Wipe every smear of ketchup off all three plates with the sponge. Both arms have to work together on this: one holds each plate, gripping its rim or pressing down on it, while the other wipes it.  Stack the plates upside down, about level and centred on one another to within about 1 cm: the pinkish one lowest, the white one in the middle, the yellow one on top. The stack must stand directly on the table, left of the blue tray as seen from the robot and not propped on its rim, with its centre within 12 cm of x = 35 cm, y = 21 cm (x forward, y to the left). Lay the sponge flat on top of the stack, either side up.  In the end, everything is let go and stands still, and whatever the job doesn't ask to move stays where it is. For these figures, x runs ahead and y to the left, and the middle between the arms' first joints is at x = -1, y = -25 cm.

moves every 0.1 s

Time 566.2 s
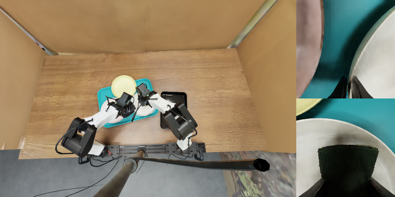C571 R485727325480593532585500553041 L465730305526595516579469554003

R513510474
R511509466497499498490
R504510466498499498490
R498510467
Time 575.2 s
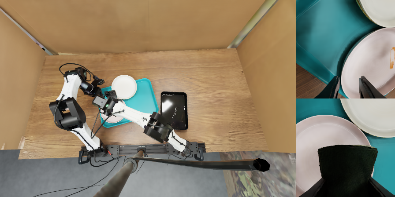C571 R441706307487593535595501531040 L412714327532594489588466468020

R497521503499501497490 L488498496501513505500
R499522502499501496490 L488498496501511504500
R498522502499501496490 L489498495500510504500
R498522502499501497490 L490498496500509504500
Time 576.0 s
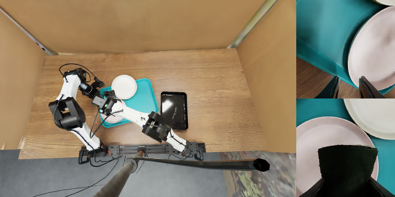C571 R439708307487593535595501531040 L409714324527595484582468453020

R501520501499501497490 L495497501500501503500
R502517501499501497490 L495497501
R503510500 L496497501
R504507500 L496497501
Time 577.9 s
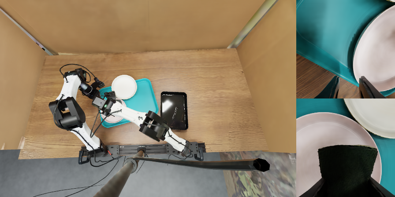C571 R439713307490594534595499530040 L407716324524596484583471452020

L509522487498503499500
L510519488498503499500
L510518491
L511519490
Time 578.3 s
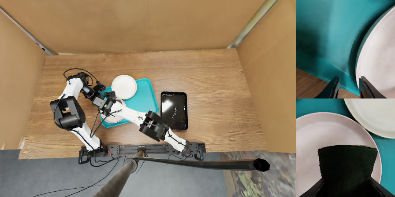C571 R439713307490594534595499530040 L408723321525595484582470452020

L511514490
L510512492
L510512493
L510512493
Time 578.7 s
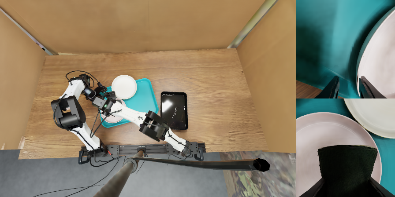C571 R439713307490594534595499530040 L409726320525595484582470451020

L511512493
L510509493
L510509493
L510510492
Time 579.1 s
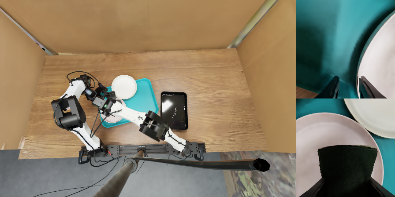C571 R439713307490594534595499530040 L409728320524596484582471450020

L510510492
L510510492
L510510492
L510510492
L510510492
L510510491
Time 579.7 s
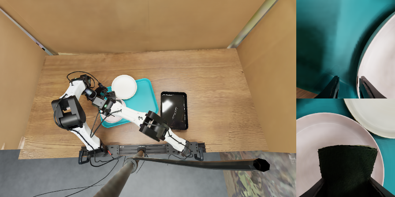C571 R439713307490594534595499530040 L409728321524596484582471450020

L510510492498501499493
L510510491497501499493
L510510491497501499490
L510509491497501499493
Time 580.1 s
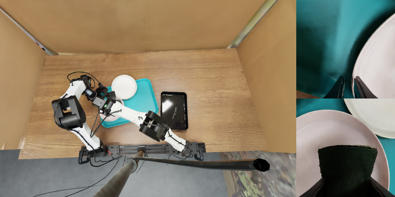C571 R439713307490594534595499530040 L410728320525596485582471450007

L509509492497501499491
L508509492498501500495
L507509493
L507509493
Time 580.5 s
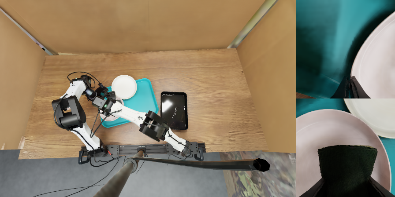C571 R439713307490594534595499530040 L410728320525595485581470450000

L507509492
L507509492
L507509492
L507509492
L507509492
L507509492
L507509492497501500500
L507509492497501500500
L507508492
L506507493
L506504493
L506502494
L505500495
L504498496
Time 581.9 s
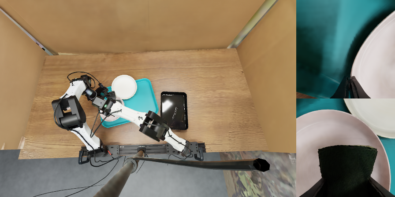C571 R439713307490594534595499530040 L410728320526595484581470450000

L504496497
L503495499
L502494500
L502493502
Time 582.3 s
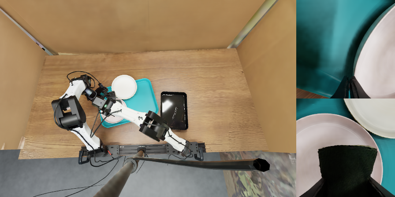C571 R439713307490594534595499530040 L410727319526595482581469451000

L502491502501501501514
L501490502501501501512
L500489503501501501519
L500488504502501501511
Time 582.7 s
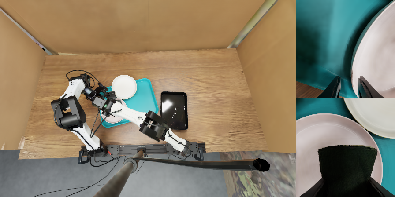C571 R439713307490594534595499530040 L410725320526595481581468451020

L500490503502501501505
L500492502
L500494501
L501495502
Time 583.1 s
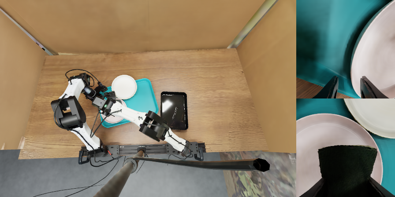C571 R439713307490594534595499530040 L410724320526595481581468451022

L501495501
L501495501
L501495501
L501495501
L501495501
L501496501
L501497501
hold
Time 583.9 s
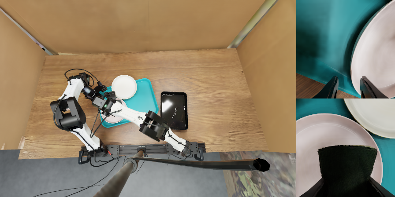C571 R439713307490594534595499530040 L410722320525595483581470450022

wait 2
L501501499
L502502499
L504504498
L505506496
L507509494
L507512494
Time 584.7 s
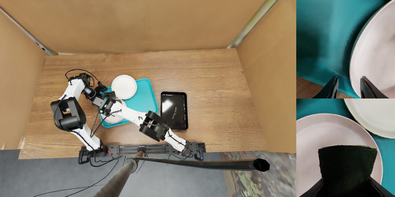C571 R439713307490594534595499530040 L411723320525595483581470449022

L507514494
L506515494
L505512494
L505512494
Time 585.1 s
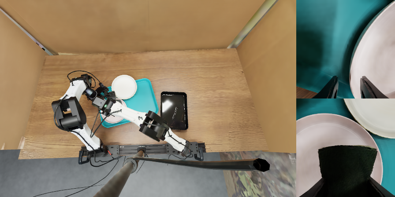C571 R439713307490594534595499530040 L411725320524596484581471449022

L505513494
L505513494
L505513493497499500500
L505514493497499500500
